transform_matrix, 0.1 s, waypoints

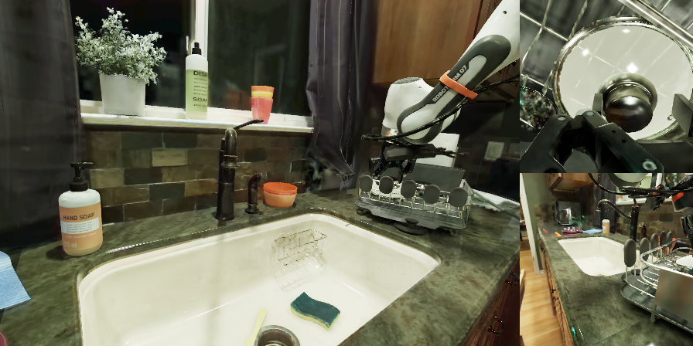R 596 -252 109, 20 -36 -91, 62 76 -17, 69. Camera 129 602 280, 82 -55 -19, -54 -84 7
matrix: -0.756 0.624 0.198 0.596 0.534 0.763 -0.364 -0.252 -0.378 -0.170 -0.910 0.109; gripper: 0.069

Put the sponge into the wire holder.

matrix: -0.858 0.460 0.229 0.598 0.387 0.871 -0.302 -0.230 -0.339 -0.171 -0.925 0.159; gripper: 0.070
